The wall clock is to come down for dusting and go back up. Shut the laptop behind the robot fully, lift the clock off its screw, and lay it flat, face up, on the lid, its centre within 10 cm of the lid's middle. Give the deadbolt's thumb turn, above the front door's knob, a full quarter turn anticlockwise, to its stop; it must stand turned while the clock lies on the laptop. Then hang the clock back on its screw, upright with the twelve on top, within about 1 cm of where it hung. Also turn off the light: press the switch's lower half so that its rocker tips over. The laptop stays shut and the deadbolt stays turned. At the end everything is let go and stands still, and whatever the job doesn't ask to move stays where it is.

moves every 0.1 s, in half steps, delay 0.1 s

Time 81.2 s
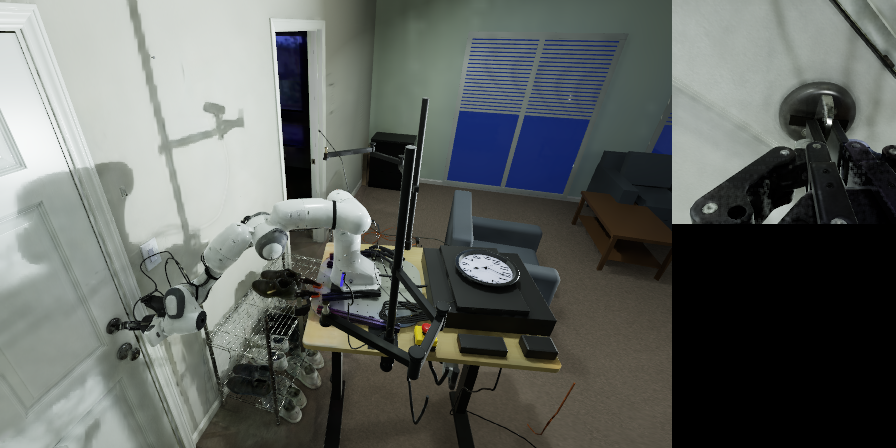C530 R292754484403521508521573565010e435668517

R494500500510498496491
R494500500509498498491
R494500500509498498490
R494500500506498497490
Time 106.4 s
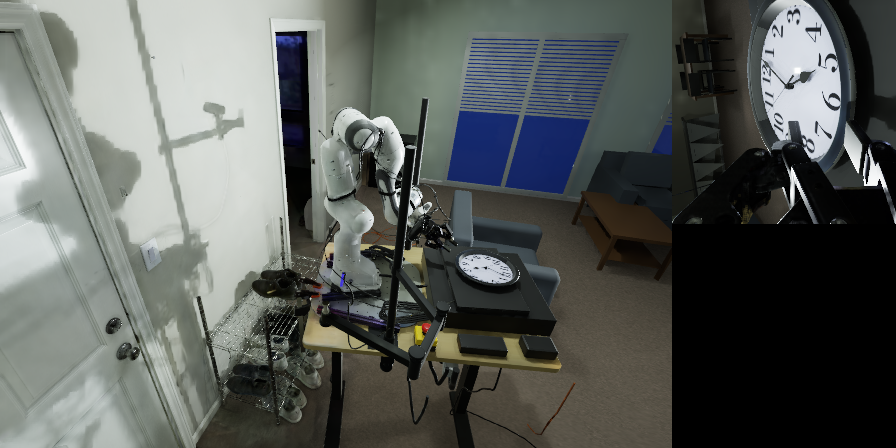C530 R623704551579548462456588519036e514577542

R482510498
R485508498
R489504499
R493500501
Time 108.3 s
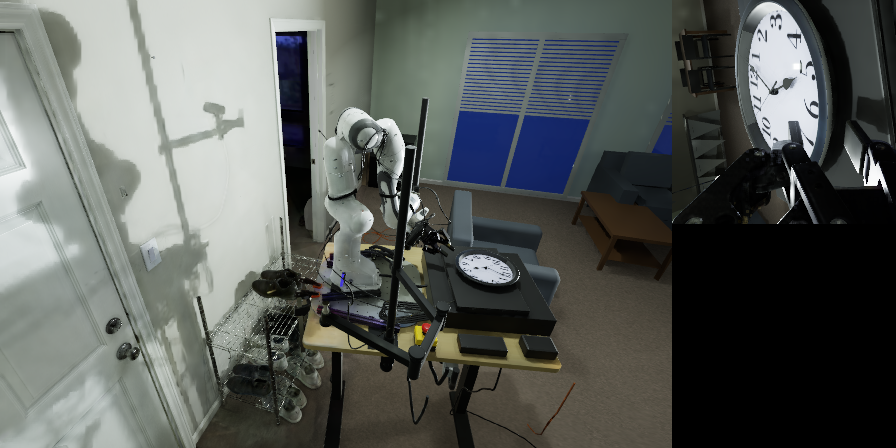C530 R622711549580547463457588520036e520578546

R543546497495500494500
R548534497495500494500
R551520494496500496500
R550514490496500496500
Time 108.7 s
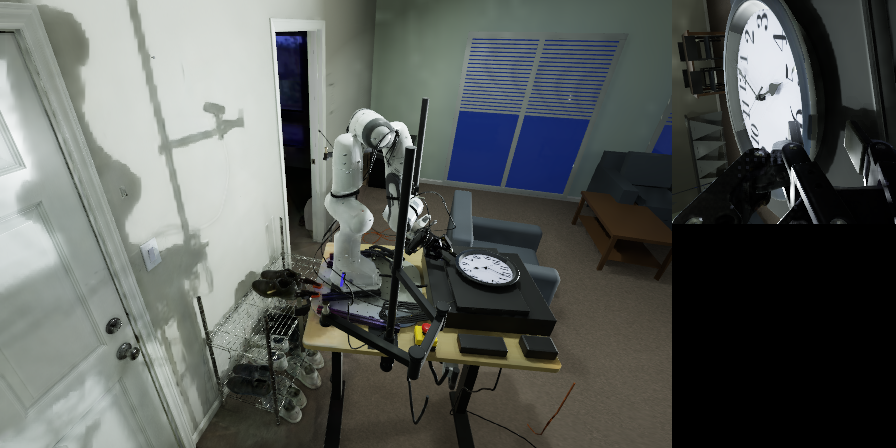C530 R625716549580546463458589519036e529579551

R545510487
R539510484
R535510485
R533510486
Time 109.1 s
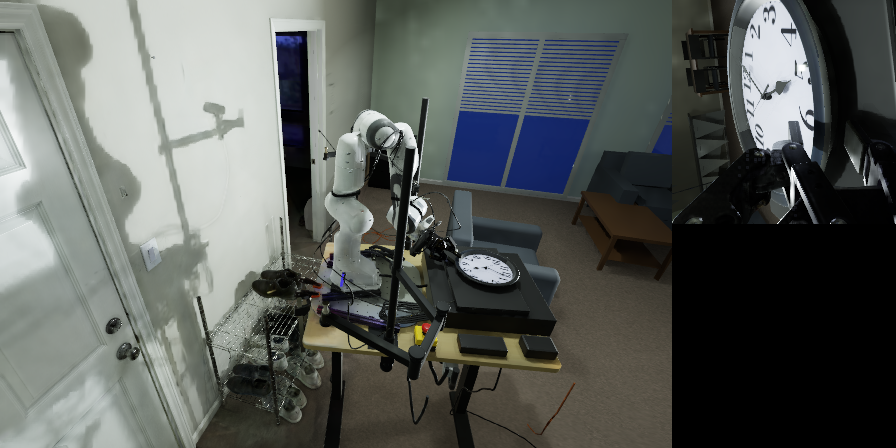C530 R630717548581545463459589518036e532580553

R529510487
R528512489
R526512490
R523512493
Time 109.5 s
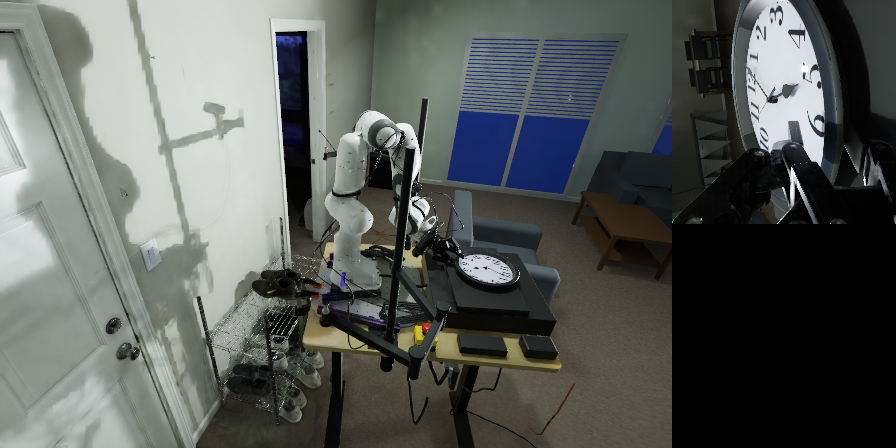C530 R632717546581544462459590518036e534581553

R519512494
R516512497
R513512496
R513512496
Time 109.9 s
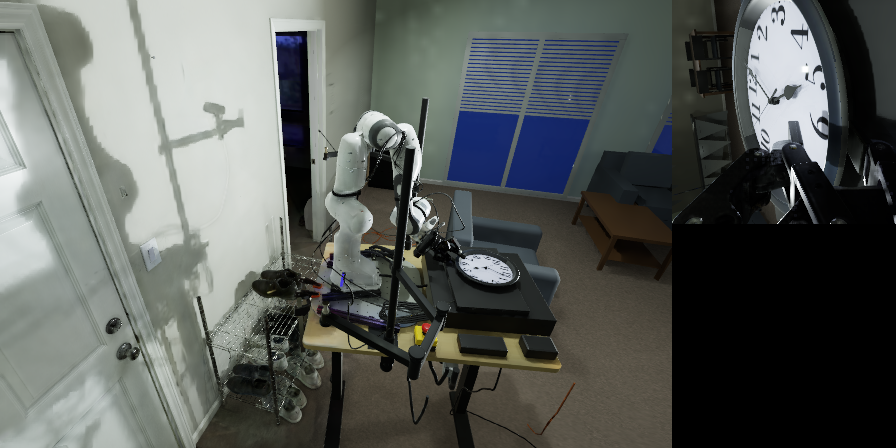C530 R633717546581544462459590518036e535581554

R513510496
R511510498
R508508500
R505506503
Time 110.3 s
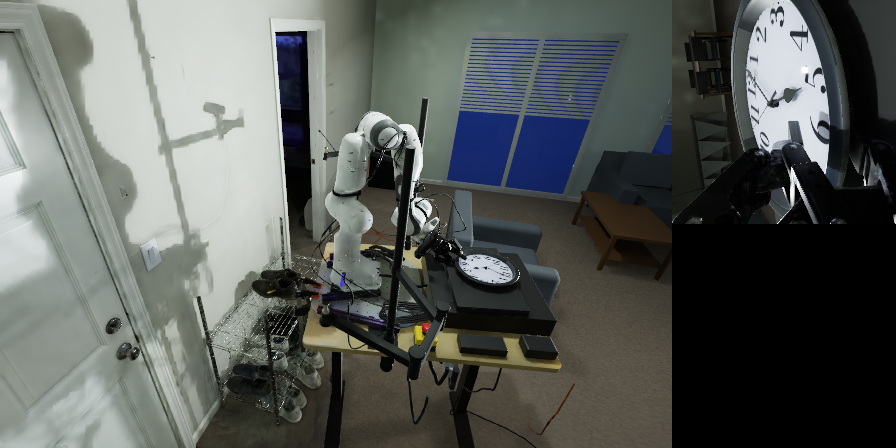C530 R634718545581544462459590518036e536582554

R501502504
R498500504
R497500503
R496500504
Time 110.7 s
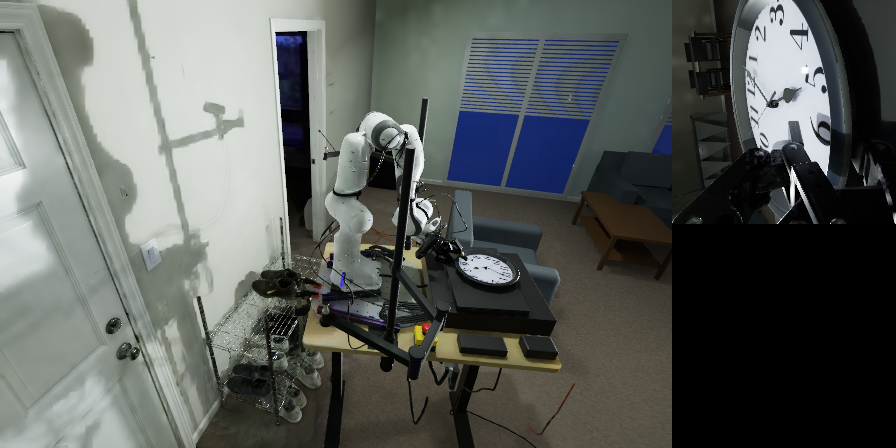C530 R635718545581544462459590518036e537582555

R496500504
R497500503
R496500501
hold
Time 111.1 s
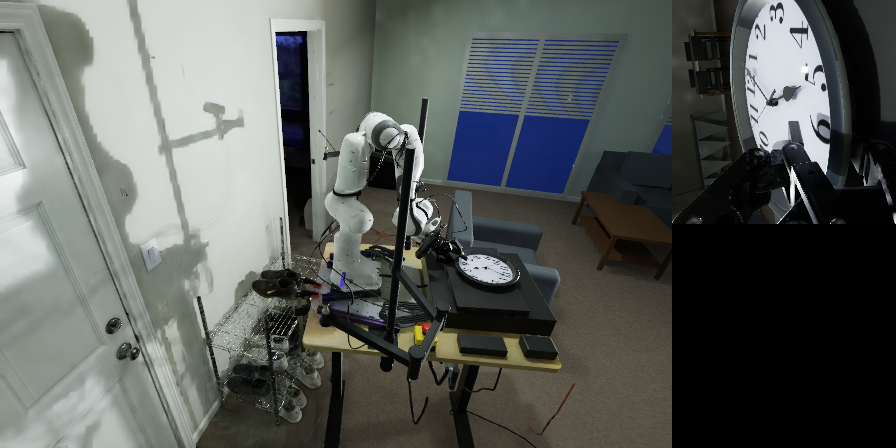C530 R635718545581544462459590518036e537582555

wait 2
R497500500500500500464
R497500500500500500464
R497500500500500500467
R499498499499500499472
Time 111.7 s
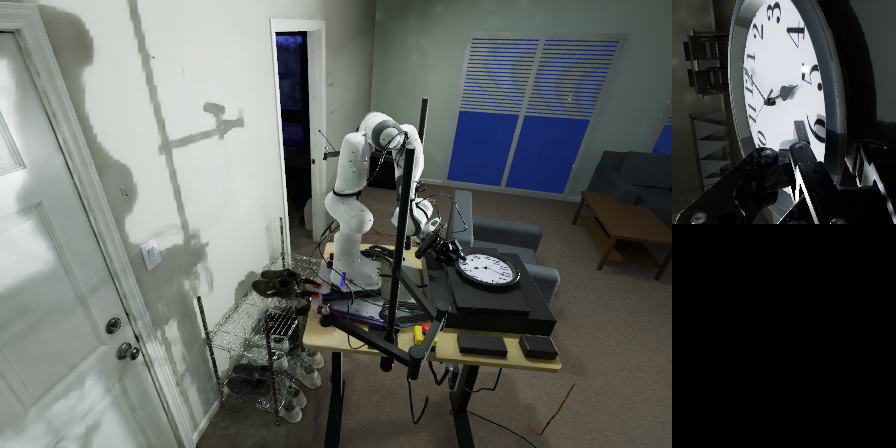C530 R635719546581545462459589518028e537582555

R499498499499500499472
R499498499499500499472
R499498499
R499498499
R500498497
R501496499
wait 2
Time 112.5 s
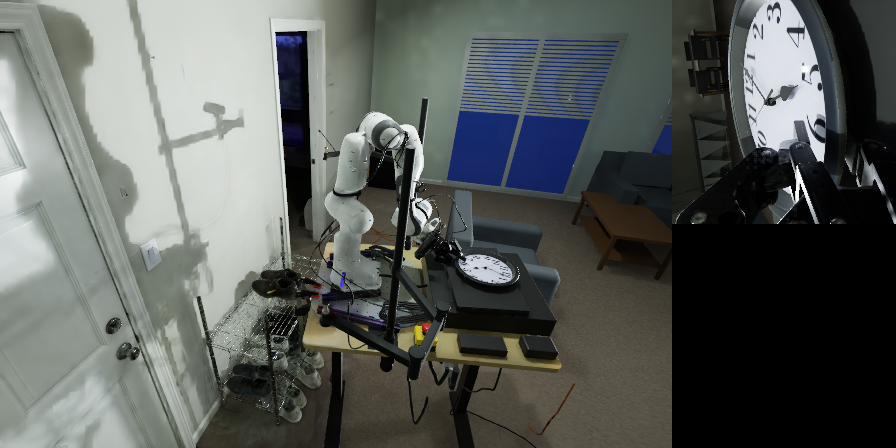C530 R634718545581544462460590518028e537582555

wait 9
R501496499
R501492499
R501486499500500497490
R501480499497500494490
R501472499496500490490
R499466499494500487490
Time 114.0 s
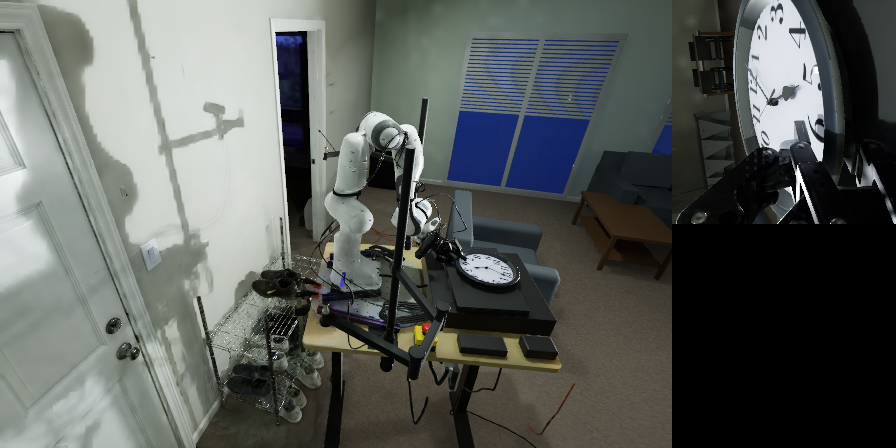C530 R635717545582542462462591517027e537582555

R497462500492500483490
R497460500493500480490
R496454501493500480476
R494448503494500481476
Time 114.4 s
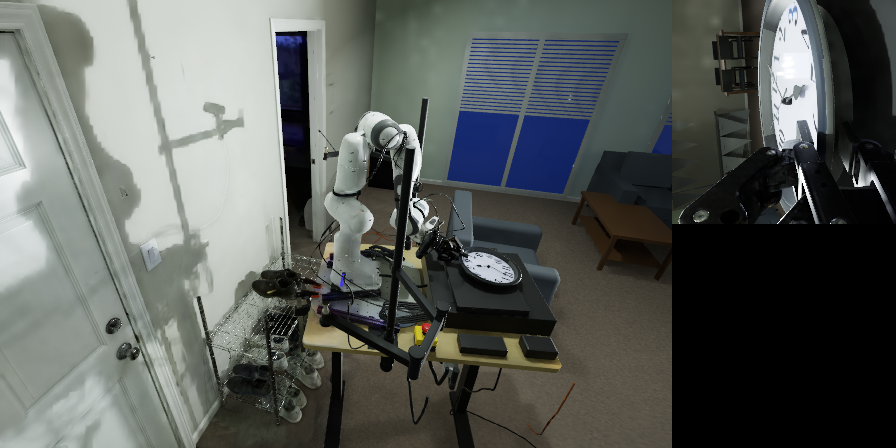C530 R636712544585534460469594512023e536582555

R497436508497500484478
R498424510498500486478
R506404516499498487479
R512386519496496487490
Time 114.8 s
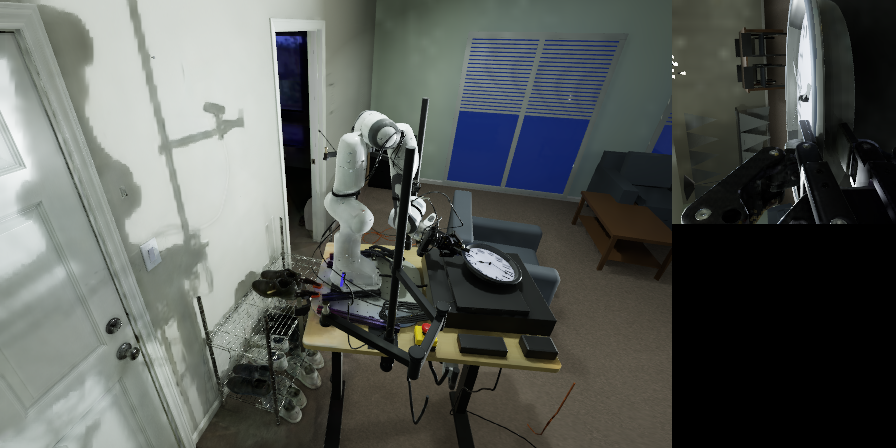C530 R637706545588526460476597510021e532580554

R524362524494494487490
R531348529492492485490
R532342533494492484490
R533338534494490484490
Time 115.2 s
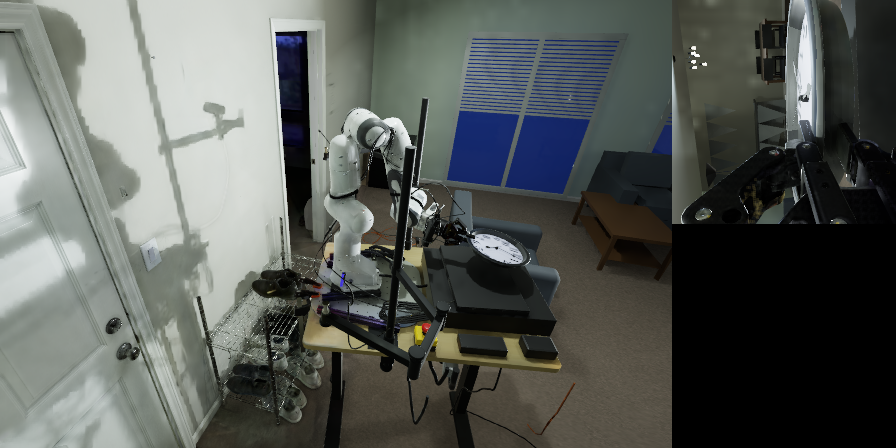C530 R642686549591517463484599506021e520578547

R532336536492488483490
R529334536492488483490
R524334535492486483490
R519332536492486483490
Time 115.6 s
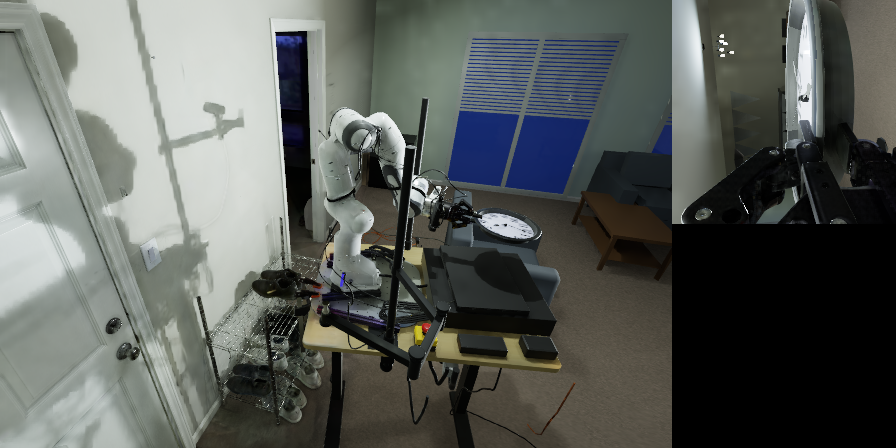C530 R646668554594508466492600504021e510578540

R512330538491484481490
R506328537491484481490
R499328535490484480490
R492328534491484478490
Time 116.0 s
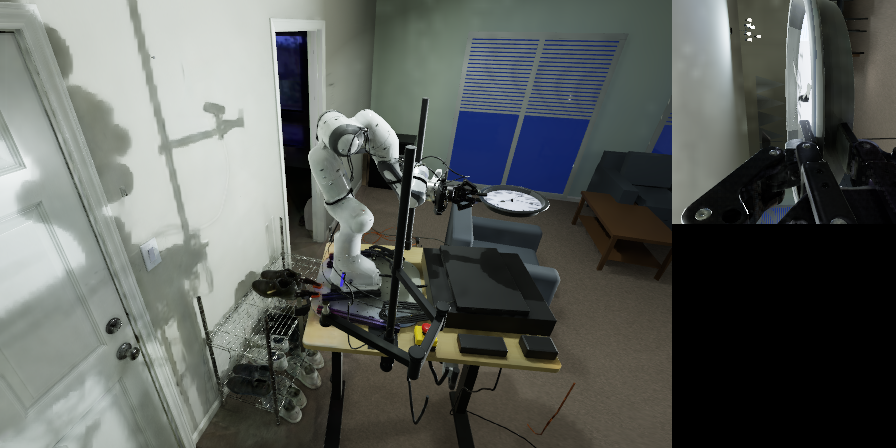C530 R648646559596498472502600501021e498579534

R484330533491484478490
R478330533491484478490
R470332532491482478490
R464332535491482478490
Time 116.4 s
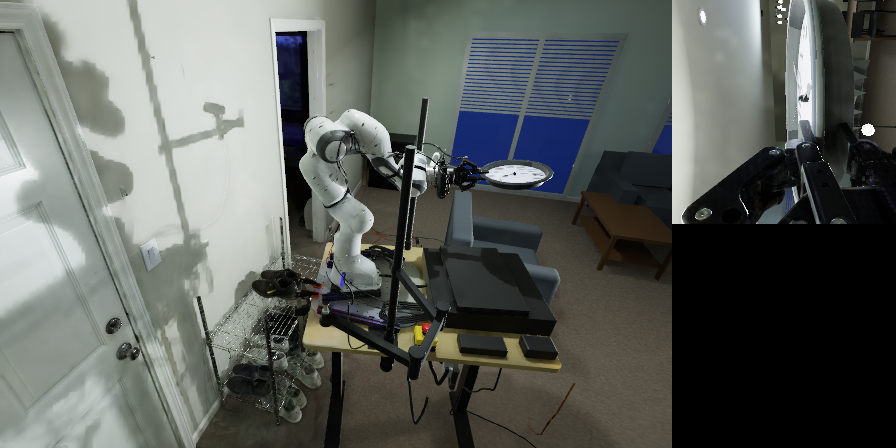C530 R646624564597487479513599499021e488583529

R457334533491482478490
R450336534493484477490
R444338537493482477490
R440342538493482477490
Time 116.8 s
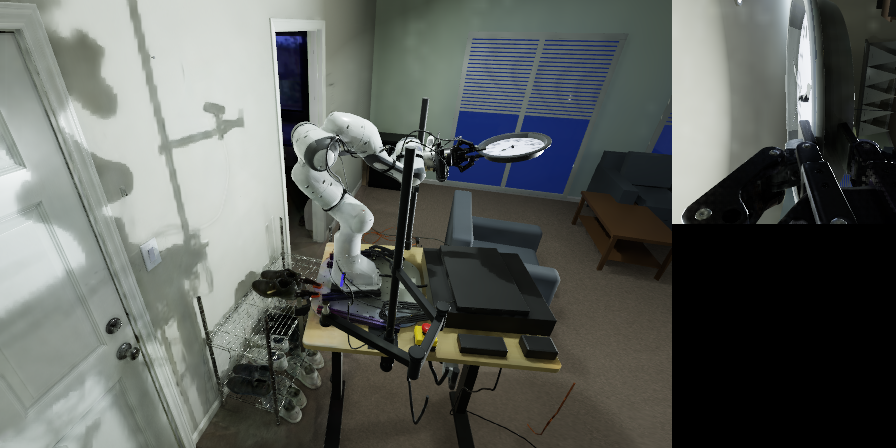C530 R640602569596476486524597499021e479588524

R455384527494486484490
R472424517495490491490
R489460512495494497490
R499478511494496500490
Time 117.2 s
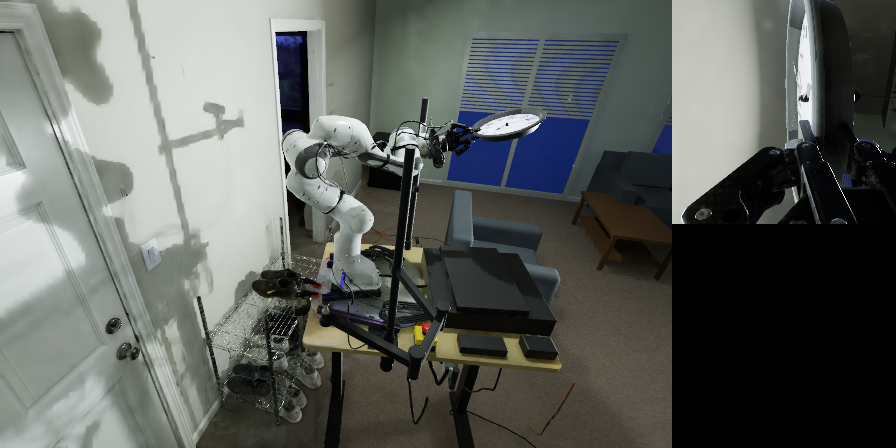C530 R633587571594468491532595499021e472592520

R505484512494496500490
R505484512494496500490e510498491
R504484510
R505486506
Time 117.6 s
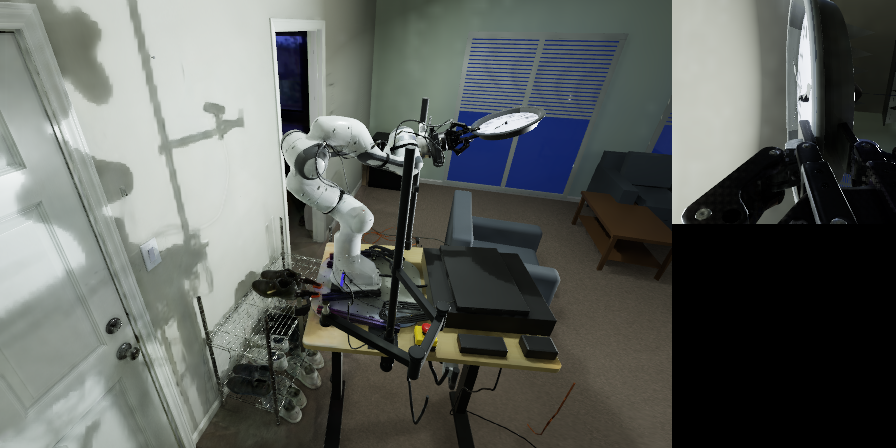C530 R633586572594467493533594498021e472593520

R505492503
R506498500
R504502499
R503504500
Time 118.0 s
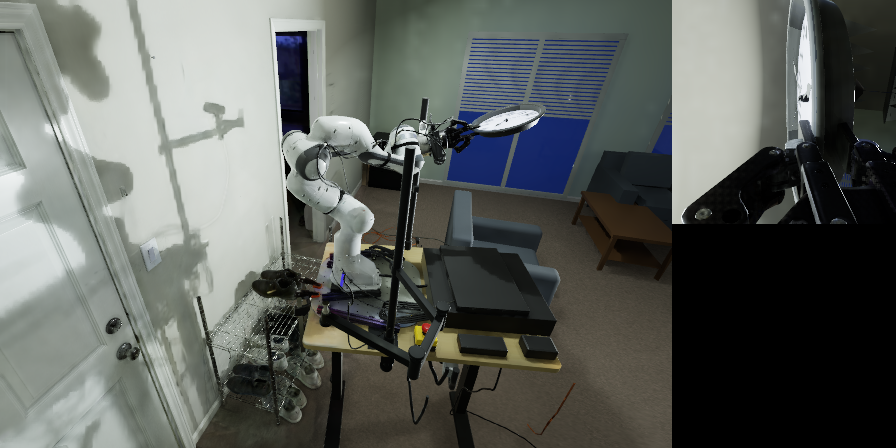C530 R633584573594467494533594498021e472593519

R503502500
hold
R478462512502496493490
R456422523501490486490
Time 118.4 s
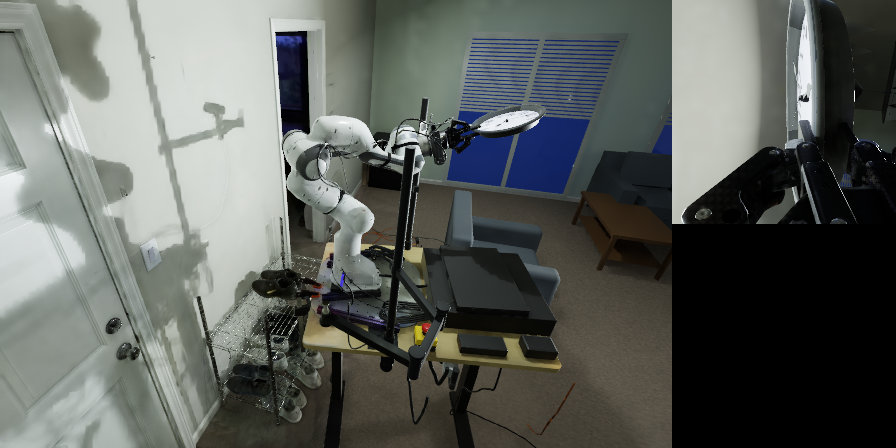C530 R633584573594467494533594498021e472593518

R430390533501486480490
R410374537500482476490
R396374537501482475490
R389380538501480475490
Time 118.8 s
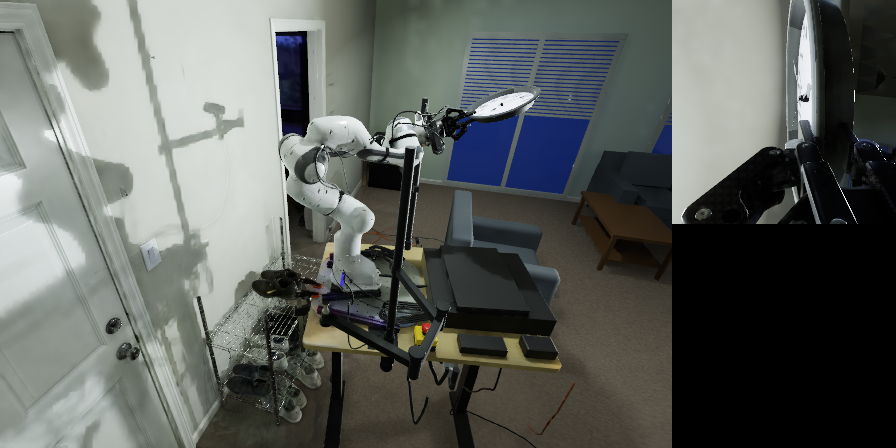C530 R626570578591460500540591501021e470595516

R383390540503480476490
R380398543503478476490
R377408548504478478490
R374416551504476478490
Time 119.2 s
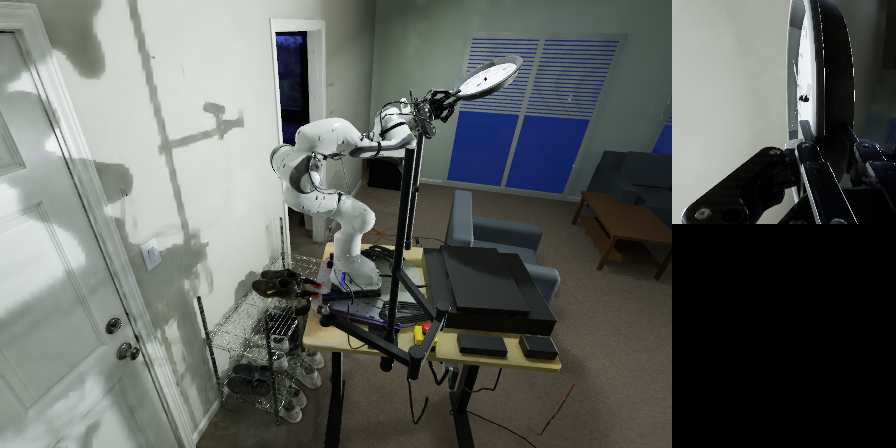C530 R611553584585449509551586507021e465602510

R383432549504478480490e487546455
R394444544504478483490e492540458
R404456540504480486490
R433474527502486490490
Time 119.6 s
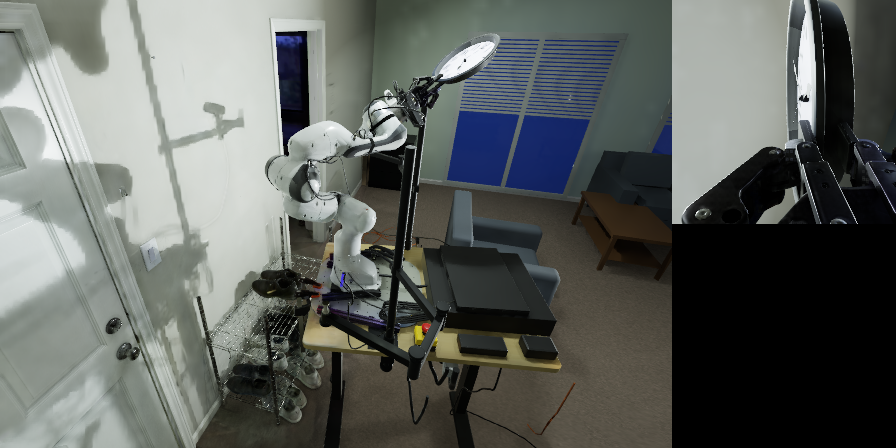C530 R595542592578441518558580514021e464608505

R433476527502488490490
R429476531503486489490
R417472539505482488490
R433480530505486490490
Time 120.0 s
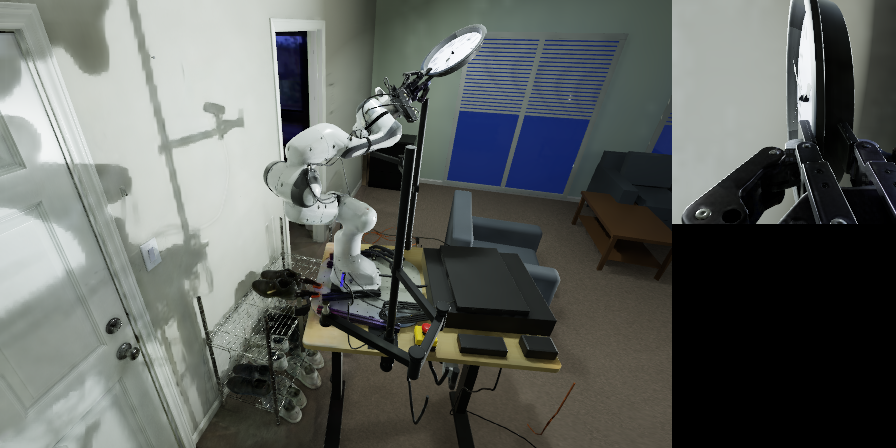C530 R585537596574436523561577519021e464610501

R430480530506484492490
R426482531509482492490
R416478538509478492490e506520476
R435486529507482493490e504516480
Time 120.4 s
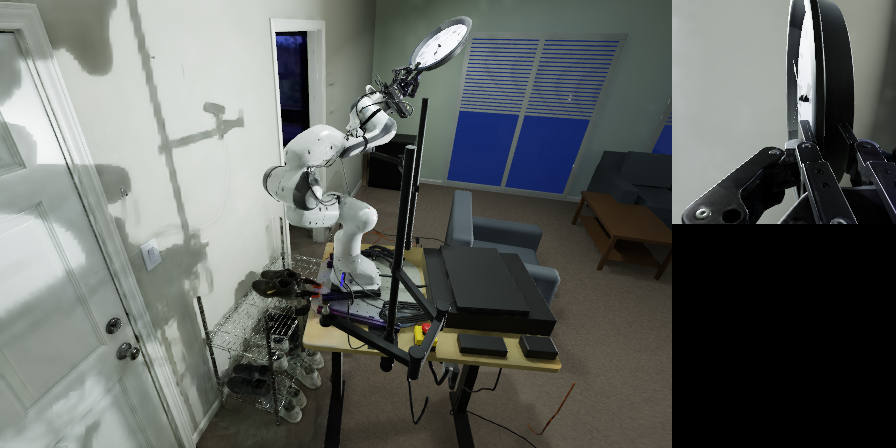C530 R575533601569433527563574523021e464613498

R432488529509482495490
R429488529510480493490
R417486534512478492490
R435490526510482493490
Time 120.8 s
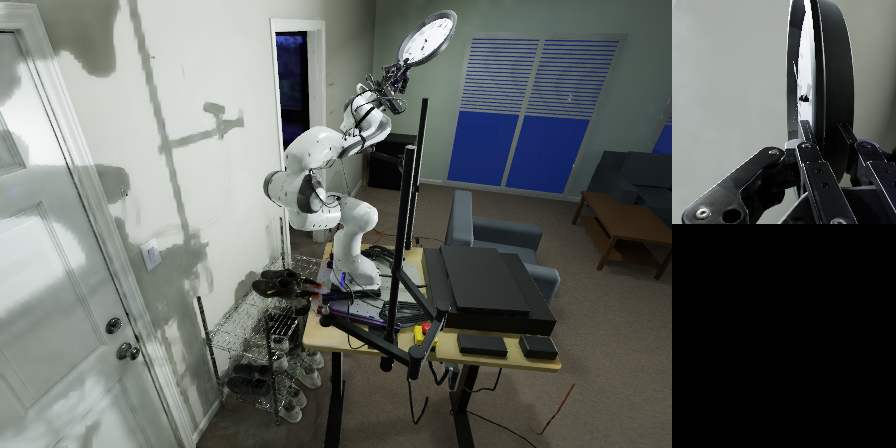C530 R563530606562429533564570531021e466615495

R431490524512482495490
R429490526512482495490
R418488531513478494490
R436494522512484495490e508508488
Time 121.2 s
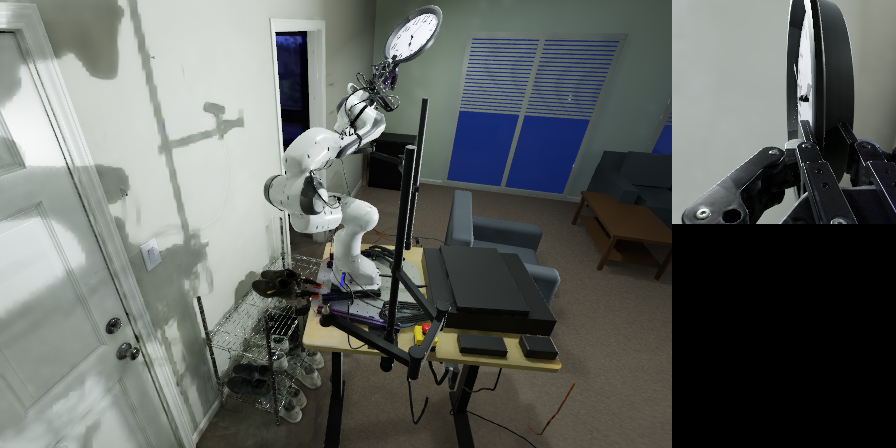C530 R552527611556426538564567538021e468616493

R435494520513482496490
R431496522513480496490
R419496527516478497490
R439498519514482498490
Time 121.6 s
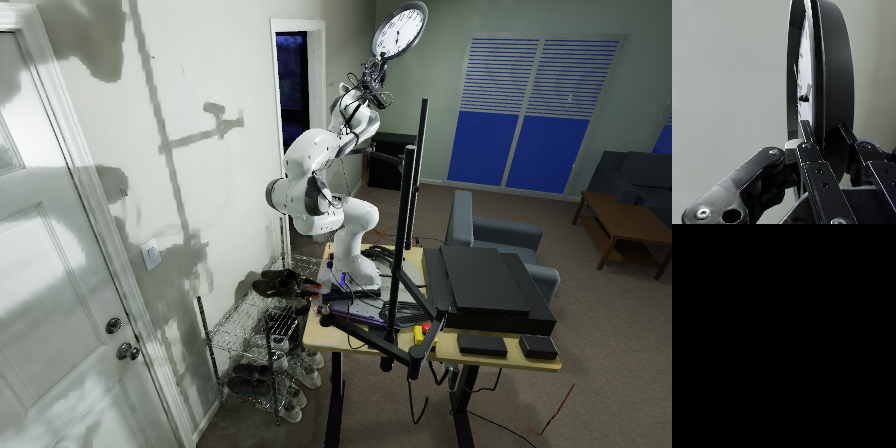C530 R541525615549423541562564545021e470617490

R437500519513482499490
R434502519513480499490
R422500521514478498490
R441502515514482501490
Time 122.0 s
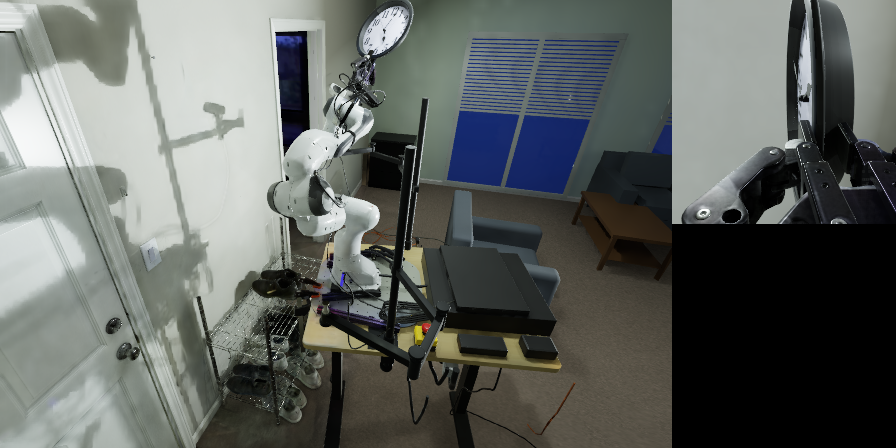C530 R532524618543421543560561552021e471617489

R438504515514480501490
R437506516513480502490
R424506520514476501490
R444506515513482502490e510498496
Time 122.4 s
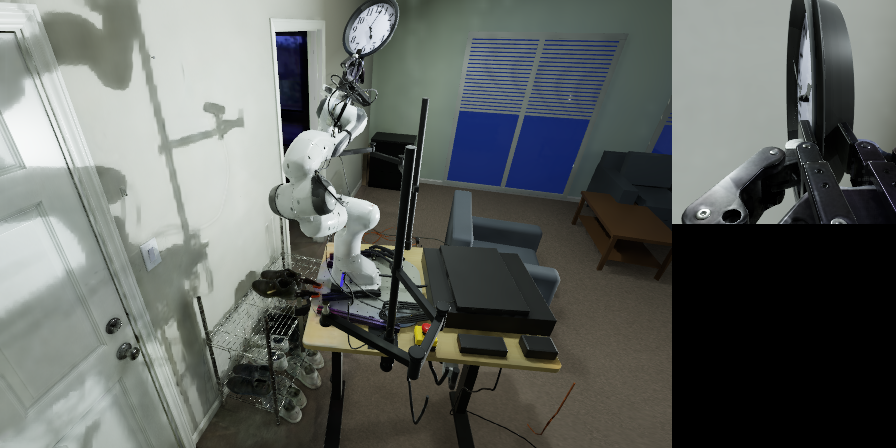C530 R520524621536418544557557559021e473617488

R442508517513480502490
R439510519512478505490
R428512524512474505490
R451512523511480506490
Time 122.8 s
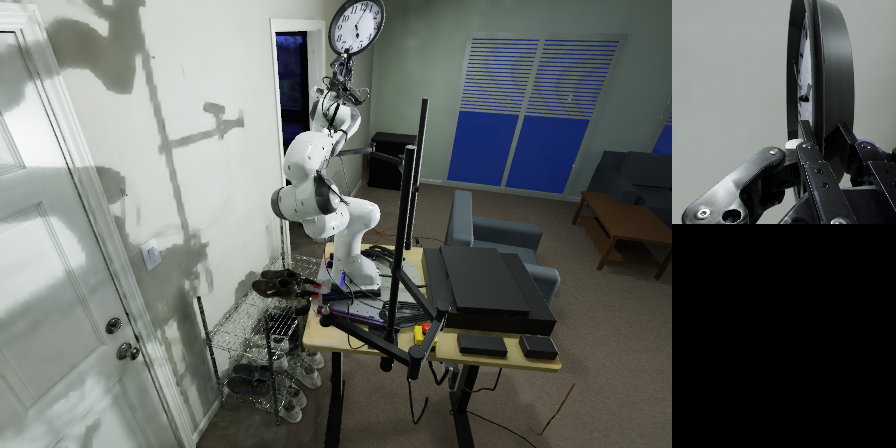C530 R509523623529416545552553567021e475618486

R448514523510480505490
R445512525511478506490
R430512527511474506490
R452512524509480508490
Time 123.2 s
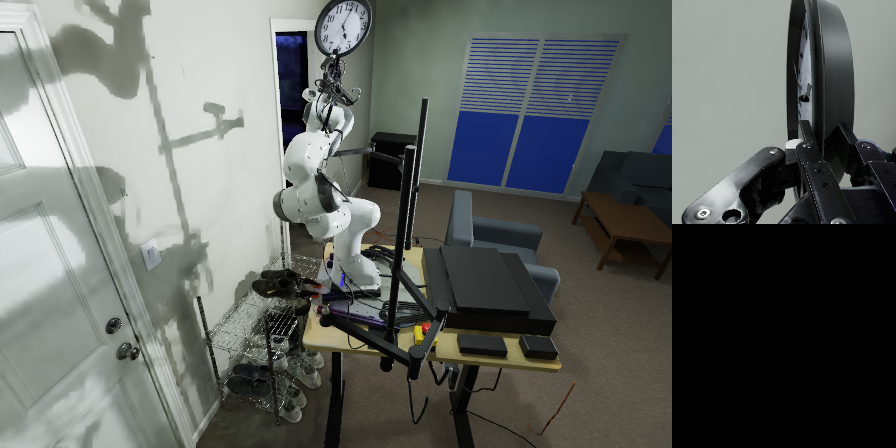C530 R497524625523414545545550574021e477617486

R449514524509480508490
R446514524509478508490
R432516523511474506490
R452514521508480506490
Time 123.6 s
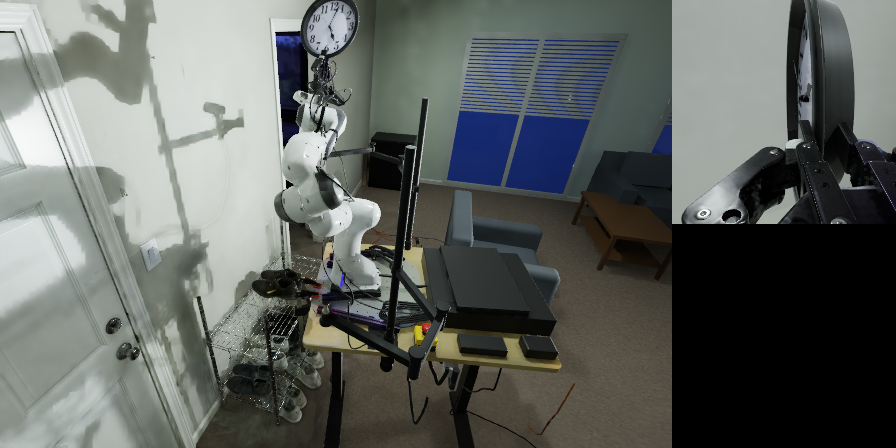C530 R484525627516412545537547580021e478616486

R449516521509478508490
R448518520508476509490
R435520520508472509490
R456518520508480509490
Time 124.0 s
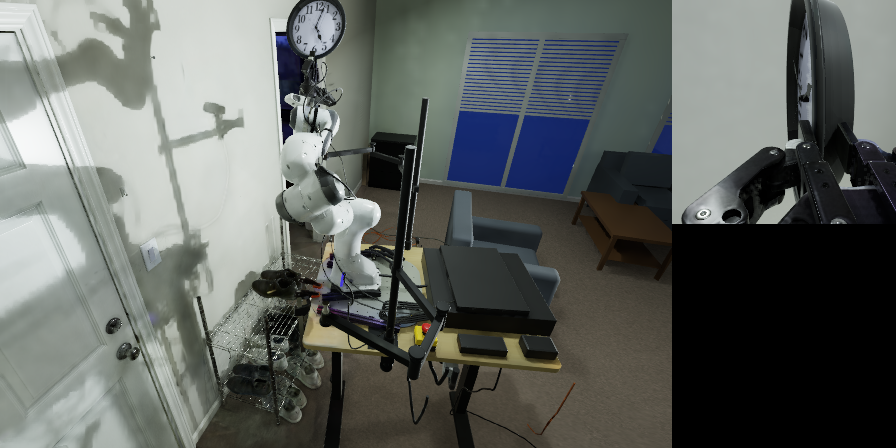C530 R472526627509410544528544585021e479615486

R452518519508478509490
R449520518507476510490
R437522519507472510490
R458520519507480510490
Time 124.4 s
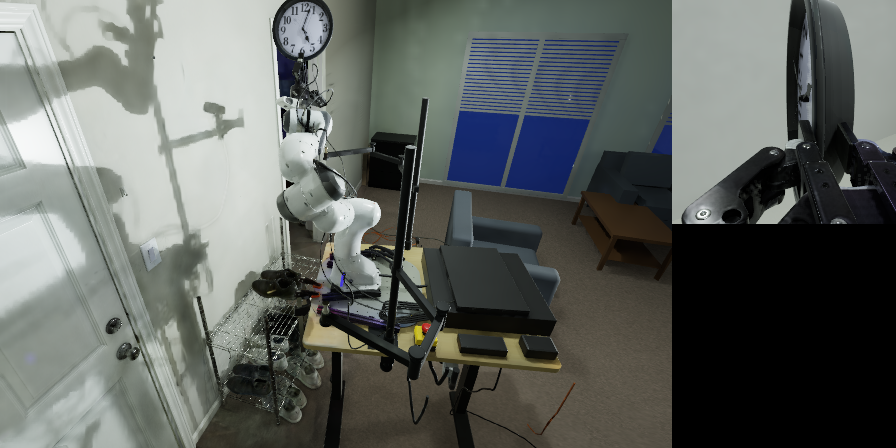C530 R461527628503409542518542589021e479613487

R455520519507478510490
R454522517507476510490e502472523
R440526516507472510490
R459522518505478512490
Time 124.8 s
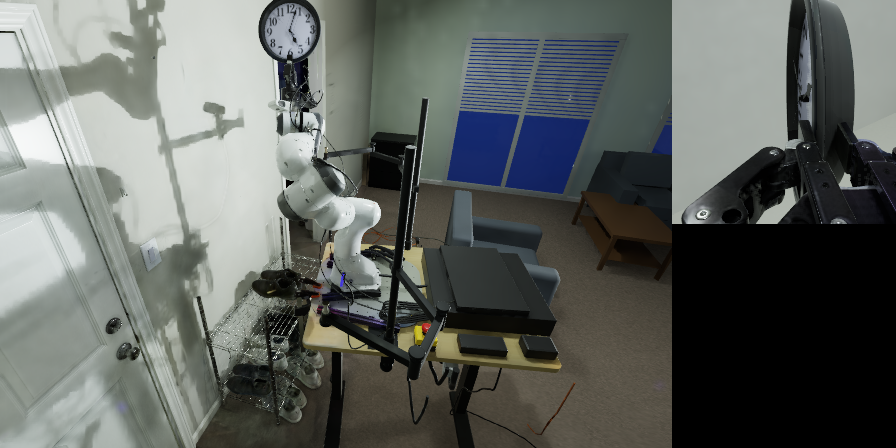C530 R451529627499408540509540591021e480612488

R458524516505478512490
R454524514504476513490
R443528514505472512490
R462524515502480511490
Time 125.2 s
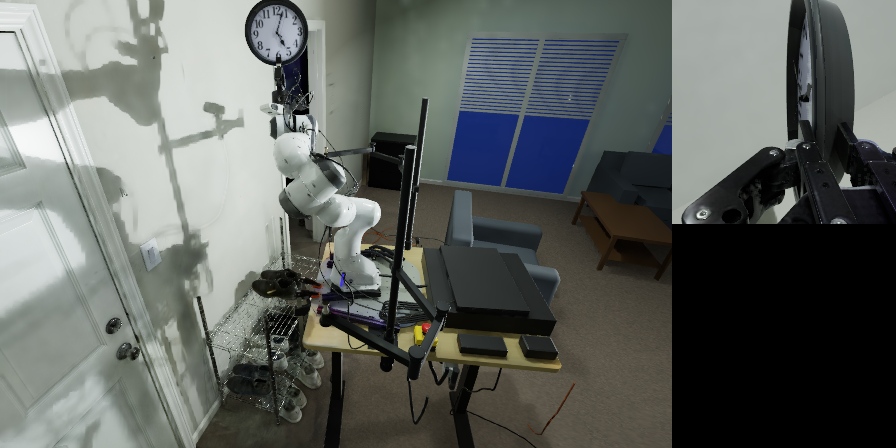C530 R439531627494407537497538593021e480609490

R461526513502478511490
R458526513504476513490
R444530510504472513490
R464526514502480511490
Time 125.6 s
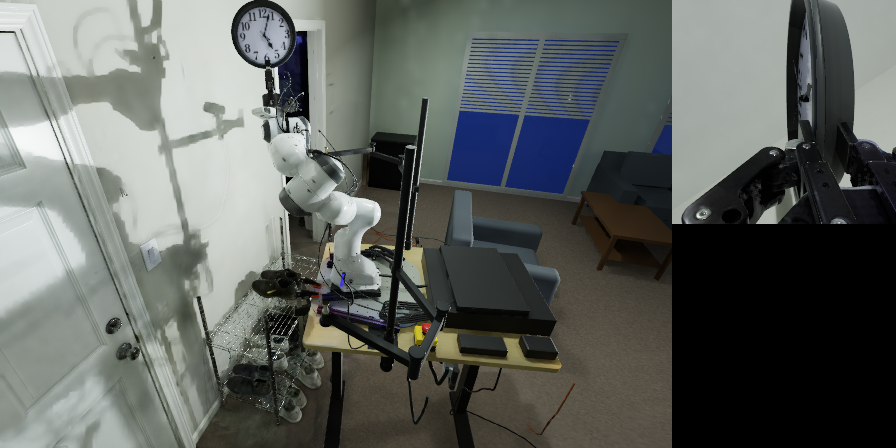C530 R426534625489407534484535592021e480607492

R462528515501478513490
R461528513502476514490
R450532510502472514490
R468526515501480513490
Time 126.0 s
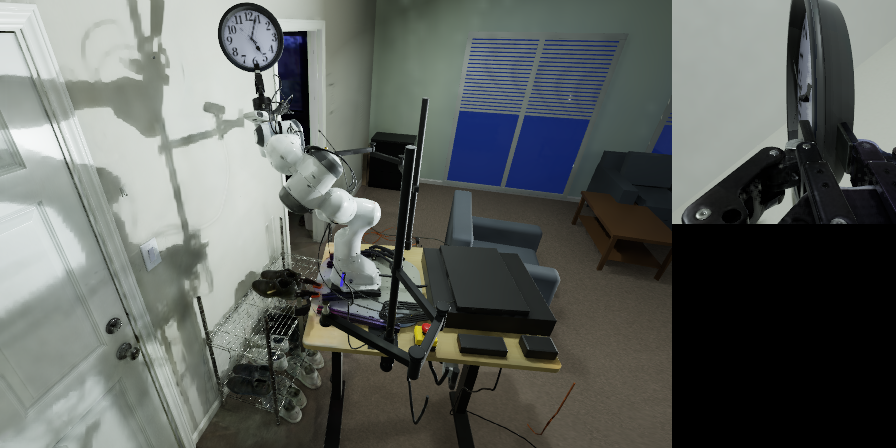C530 R417537623486406532474534590021e479605494

R465528515501478513490
R464528514501476513490
R451532511502472511490
R469526517502480511490
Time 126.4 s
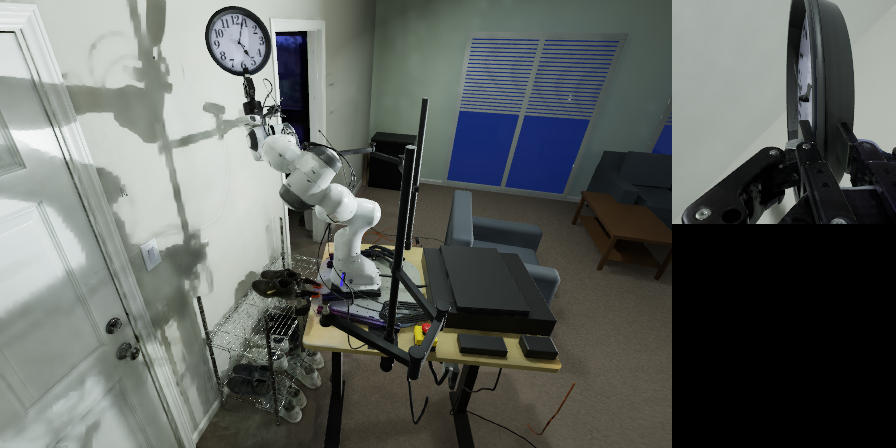C530 R406540619482406529462533586021e478604496

R466528517501480513490
R462528515501478513490
R451534511501472513490
R469528517499480511490
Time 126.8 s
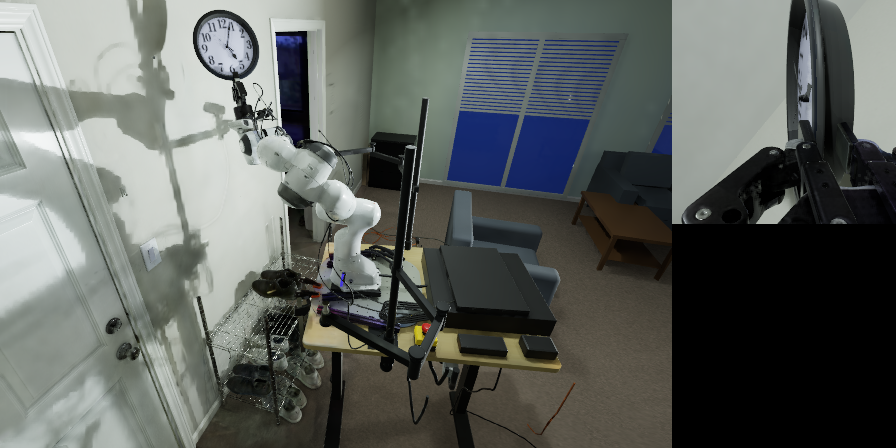C530 R396544616480405525451532581021e476602499

R469530517498478513490
R465530515498476513490
R453534507498472513490
R469530517498480513490
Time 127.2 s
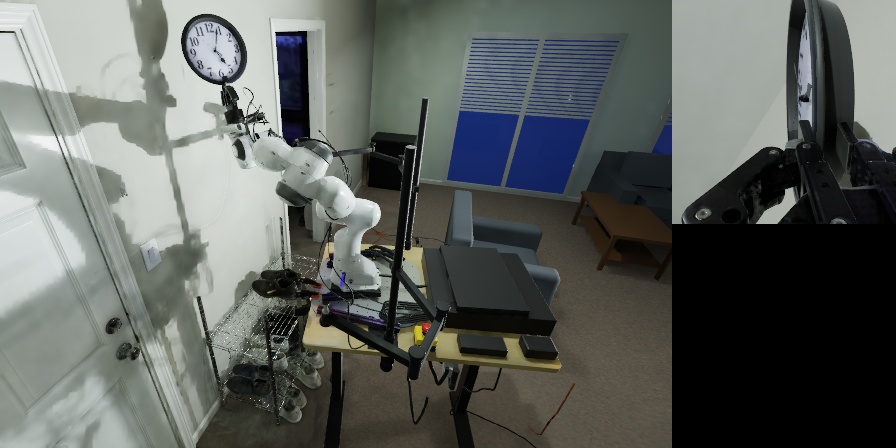C530 R386547613477405521441531574021e473602502

R468530515497478511490
R465532512497476511490
R456536507498472513490
R471530515497478511490
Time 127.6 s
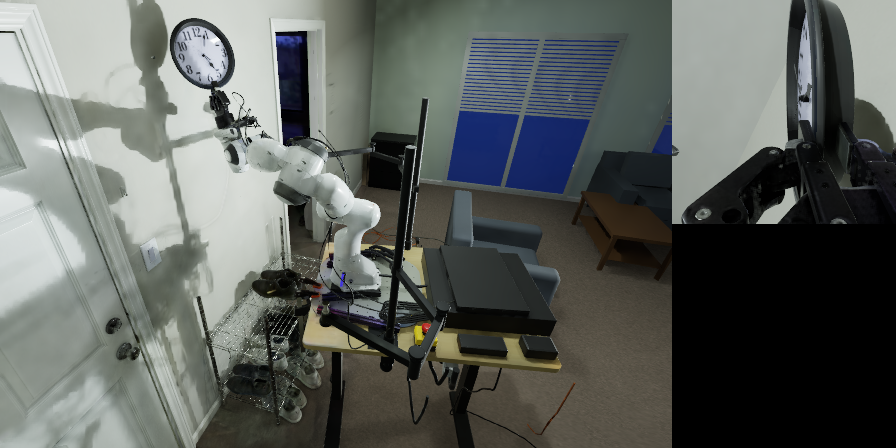C530 R375552608475405518430530565021e470602505

R467532514497478511490
R465532512497474511490
R456536507497470511490
R447540504497468511490
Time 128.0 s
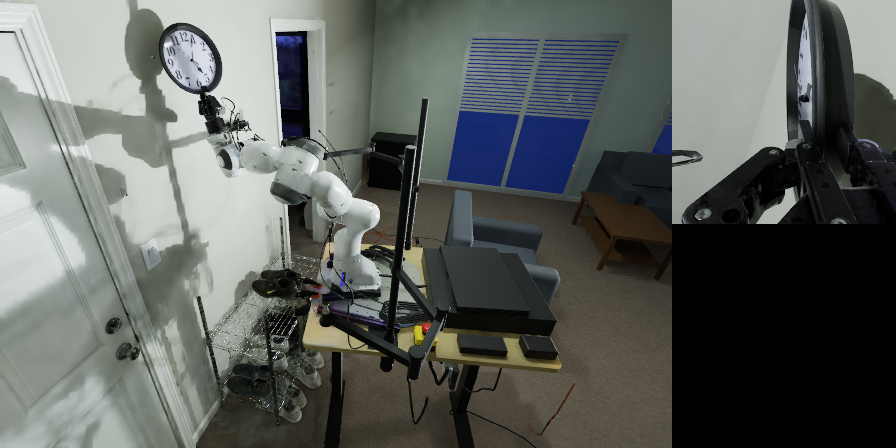C530 R367555604474404514423529556021e466603507

R449540506495468510490
R457536509495472510490
R475528517495480510490e462518523
R485526522495484510490e465518521
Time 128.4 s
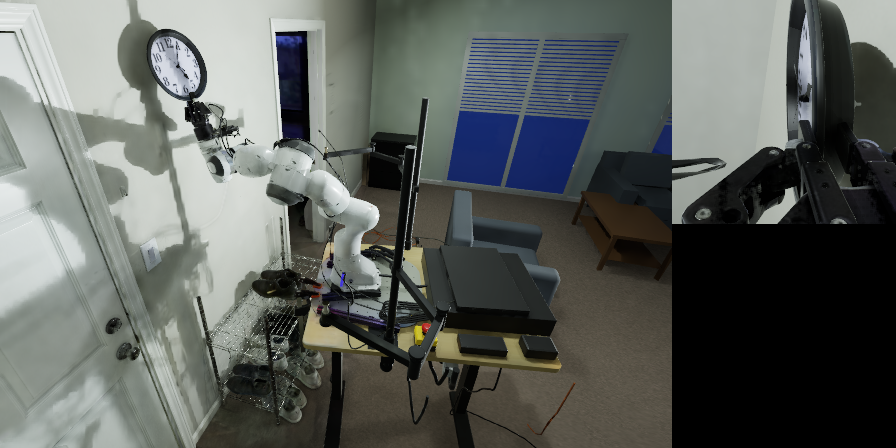C530 R356560598473404511414529543021e462605510

R490524525495486510490
R494526527497488508490
R498528528497490508490
R503528530497492508490
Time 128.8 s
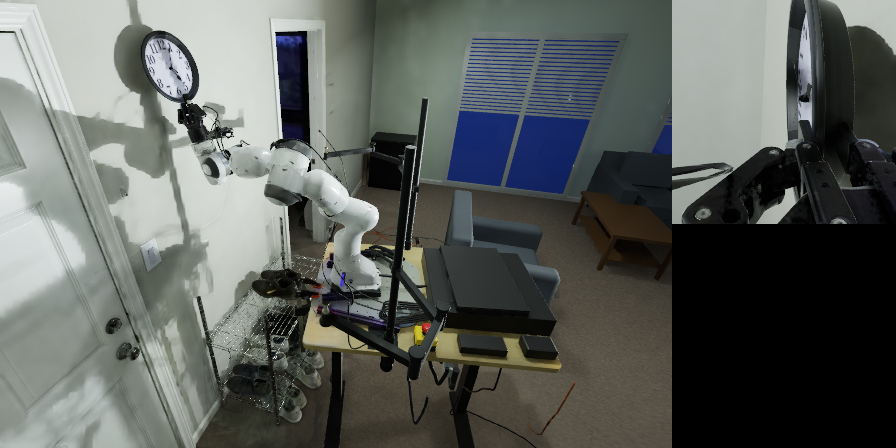C530 R350561595473404509410528535021e460606512

R505526533497494508490
R507526532497496508490
R508526533498496507490
R507528532498494507490
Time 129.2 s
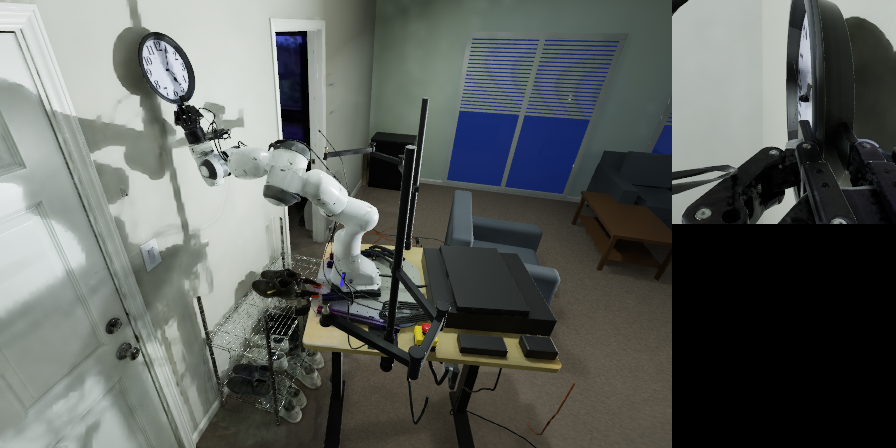C530 R348562594473404509409528531021e458607513

R511526536498496507490
R515524538498498507490
R518522541498502507490
R520520541498502507490
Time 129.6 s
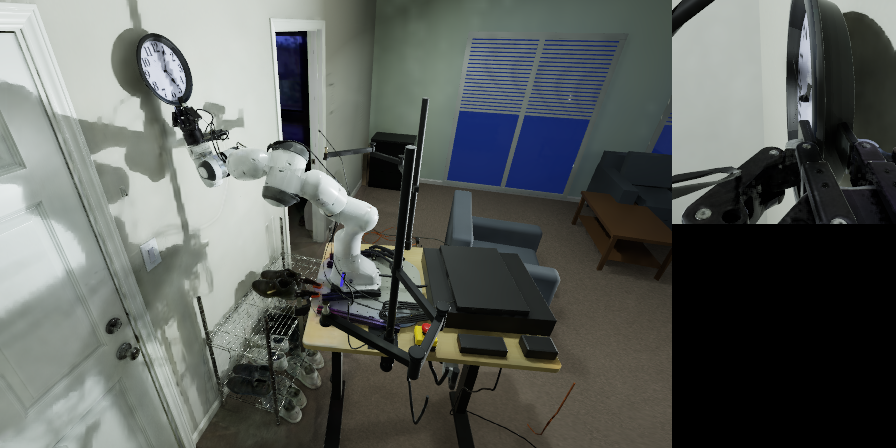C530 R347563593473404508408528529021e457607513

R520520541498502507490
R520520541495502507490
R518518535497502505490
R512514522
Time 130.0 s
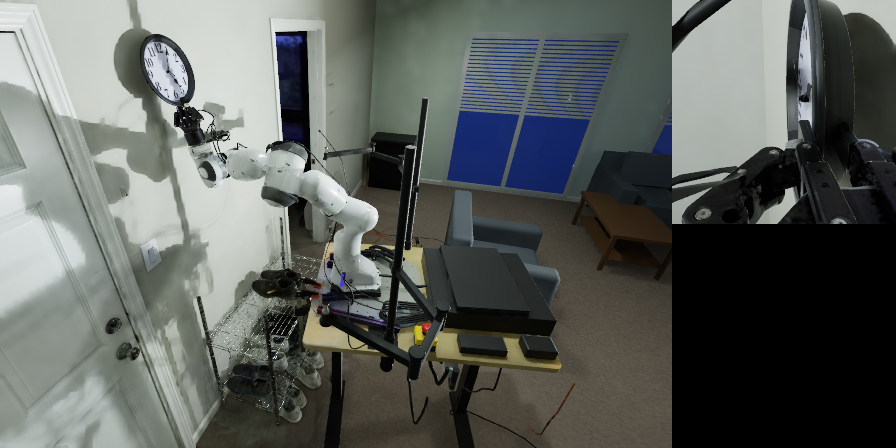C530 R348564596475404509408526529021e456608514

R507506507
hold
R500498494
R500498497
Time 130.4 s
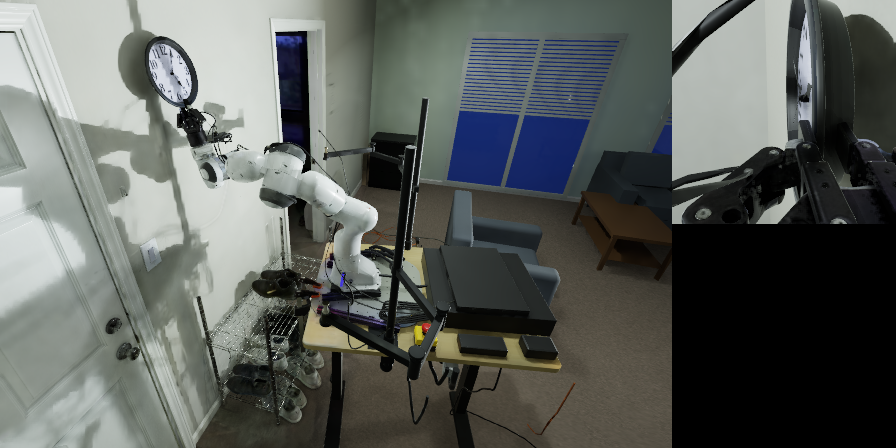C530 R349566598476403509408525529021e455609514

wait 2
R496500501
R490500504
R475504509501500499490
R461506516
R452508524502502493490
